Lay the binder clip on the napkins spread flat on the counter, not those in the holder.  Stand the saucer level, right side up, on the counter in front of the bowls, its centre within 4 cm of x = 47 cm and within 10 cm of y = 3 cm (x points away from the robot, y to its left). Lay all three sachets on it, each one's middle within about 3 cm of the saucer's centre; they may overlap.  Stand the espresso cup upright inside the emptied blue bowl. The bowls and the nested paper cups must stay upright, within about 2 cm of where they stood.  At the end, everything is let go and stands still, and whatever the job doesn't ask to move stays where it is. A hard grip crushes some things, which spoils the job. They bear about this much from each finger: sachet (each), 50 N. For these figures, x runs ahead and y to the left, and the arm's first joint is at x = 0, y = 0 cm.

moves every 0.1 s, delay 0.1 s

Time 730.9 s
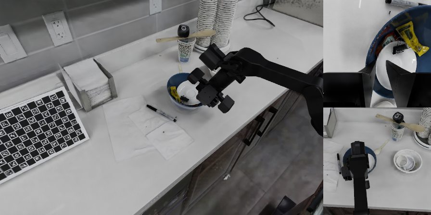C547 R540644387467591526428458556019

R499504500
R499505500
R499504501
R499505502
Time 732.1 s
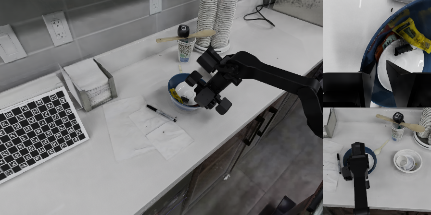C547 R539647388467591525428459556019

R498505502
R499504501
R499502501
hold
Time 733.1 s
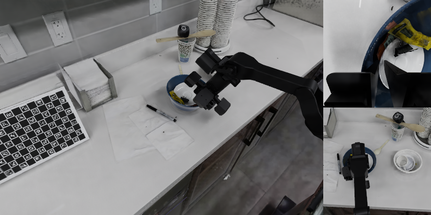C547 R538648389467591526428458556007

R500502500500500500493
R500501499500500500493
R501501500500500500493
hold
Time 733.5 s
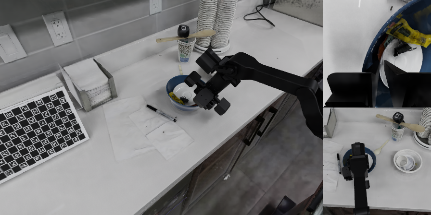C547 R538648389467591526428458556007

hold
R498498501501500501493
R496495503502500502493
R495492504503500503493
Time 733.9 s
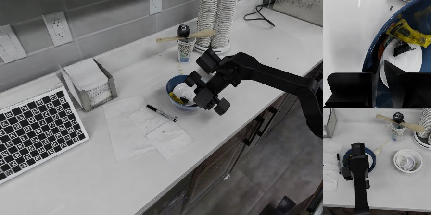C547 R538648389466590527429457555007

R494489505503500504493
R496492503502500503494
R498495502
R499498500
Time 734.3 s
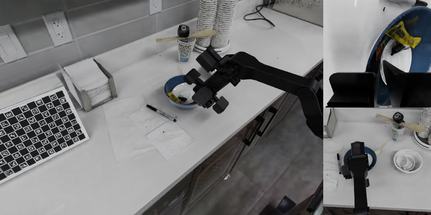C547 R536646391464589529430454554004

R500497501
R500497501
R500498500
hold
hold
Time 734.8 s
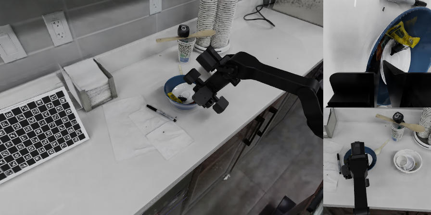C547 R536646391463588529430453554004

hold
R498496500505500506496
R496493500510500512496
R495491501513500516497
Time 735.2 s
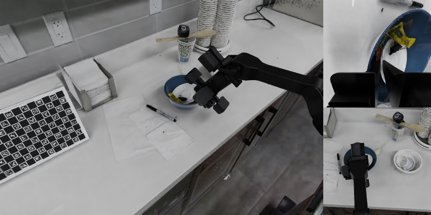C547 R536645391459585533433448552003

R495492500513500516497
R494490497509502514497
R493491493505504513497
R492491490501505511497
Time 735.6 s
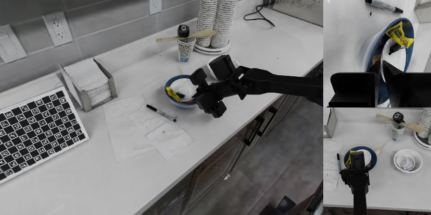C547 R533643390444570544446428544003

R492491489498506510497
R493489489495508510497
R493488489494509511497
R493486489492510512497
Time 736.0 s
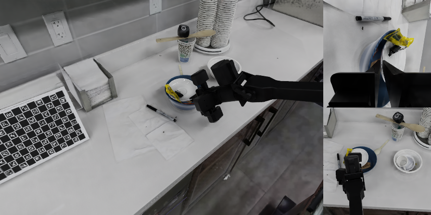C547 R530640385439563548461424552003

R493485489490510513497
R494481493488510512497
R496480496488509510497
R497478498488508508497
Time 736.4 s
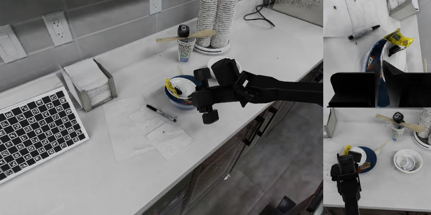C547 R527634382437561548481428567003

R497480498487508508497
R498486500492505506497
R499495500497502502497
hold
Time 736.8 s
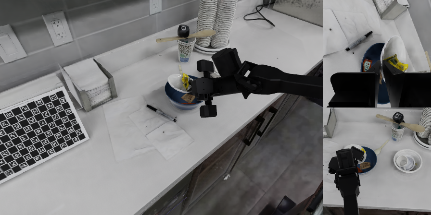C547 R526628381436562546495437577003

hold
hold
R500498500
R515499500502500498497
R530499498504501495497
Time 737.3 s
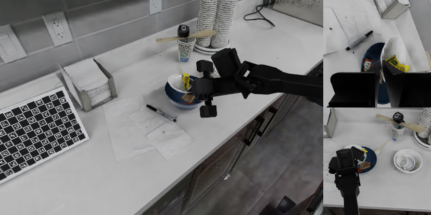C547 R527628381436562546494437577003

R539502498505501493497
R540502497505501493497
R540501497505501494497
R540500497504501494497
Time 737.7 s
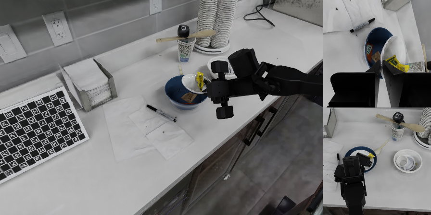C547 R542628380442564550489433573003

R540501497504501493497
R539500497504501493497
R539502497503501493497
R539503497503501493497
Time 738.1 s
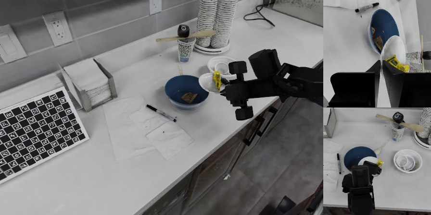C547 R557627380448566554484430569003

R537507497502502494497
R536512497502503495497
R532519496501504498497
R528523497499505500497
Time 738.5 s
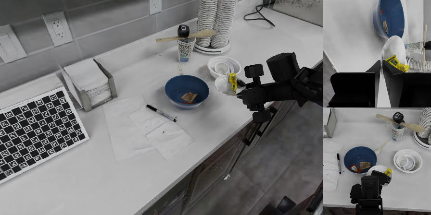C547 R572630379454568558481429568003

R523525497499505500497
R520525498499505501497
R513525498500503501497
R508523499500502501497
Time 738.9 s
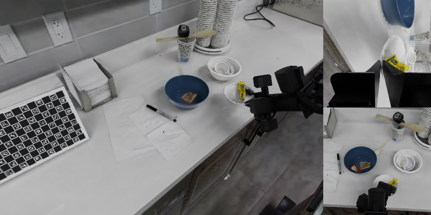C547 R581640378458568560485429569003

R503521499
R501519500
R500512500
R500504499
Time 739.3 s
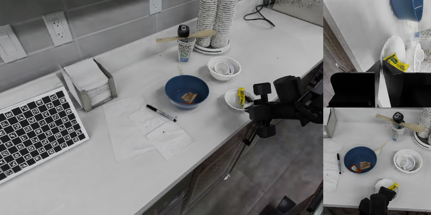C547 R583647377458567561486429569003

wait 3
R500502500
R500503500
R500504500
R500504500
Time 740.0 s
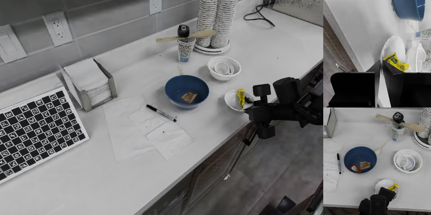C547 R583648377458567561487429569003

R501505500
R500505499
R500505500
R500504500
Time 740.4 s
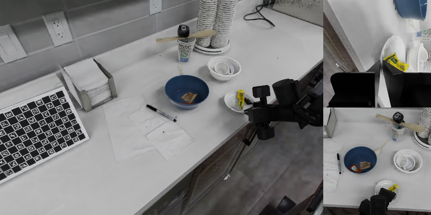C547 R583650377458567561487429569003

R500504500
R500504500
R500505500
R500505500
